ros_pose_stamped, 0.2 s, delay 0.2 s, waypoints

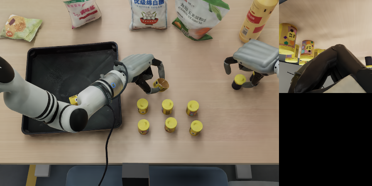R 392 -257 69, -26 34 -90, 69 72 7, 44, tips -21 90 126, -35 126 145, -32 75 86, -48 77 74, -62 75 62. L 379 -43 57, -26 -72 -64, 94 -34 0, 26, tips 2 95 119, 20 121 143, 21 76 82, 37 80 72, 54 79 61. Camera 6 -17 867, 39 3 -92, 2 -100 -3
right_pose: {position: {x: 0.3919, y: -0.2565, z: 0.0691}, orientation: {x: -0.356, y: -0.908, z: -0.114, w: 0.189}}
right_gripper: {position: 0.0440}
right_thumb: {thumb_x: -0.0214, thumb_y: 0.0902, thumb_z: 0.1259}
right_index: {index_x: -0.0353, index_y: 0.1264, index_z: 0.1446}
right_middle: {middle_x: -0.0320, middle_y: 0.0753, middle_z: 0.0857}
right_ring: {ring_x: -0.0475, ring_y: 0.0773, ring_z: 0.0736}
right_little: {little_x: -0.0624, little_y: 0.0752, little_z: 0.0622}
left_pose: {position: {x: 0.3786, y: -0.0431, z: 0.0572}, orientation: {x: 0.741, y: 0.520, z: -0.348, w: 0.242}}
left_gripper: {position: 0.0260}
left_thumb: {thumb_x: 0.0022, thumb_y: 0.0946, thumb_z: 0.1189}
left_index: {index_x: 0.0198, index_y: 0.1208, index_z: 0.1434}
left_middle: {middle_x: 0.0215, middle_y: 0.0759, middle_z: 0.0816}
left_ring: {ring_x: 0.0374, ring_y: 0.0804, ring_z: 0.0720}
left_little: {little_x: 0.0536, little_y: 0.0795, little_z: 0.0607}

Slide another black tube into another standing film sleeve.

right_pose: {position: {x: 0.3972, y: -0.2665, z: 0.0689}, orientation: {x: -0.394, y: -0.892, z: -0.120, w: 0.186}}
right_gripper: {position: 0.0517}
right_thumb: {thumb_x: -0.0213, thumb_y: 0.0906, thumb_z: 0.1254}
right_index: {index_x: -0.0353, index_y: 0.1257, index_z: 0.1446}
left_pose: {position: {x: 0.3801, y: -0.0526, z: 0.0559}, orientation: {x: 0.743, y: 0.517, z: -0.347, w: 0.245}}
left_gripper: {position: 0.0246}
left_ring: {ring_x: 0.0375, ring_y: 0.0804, ring_z: 0.0721}
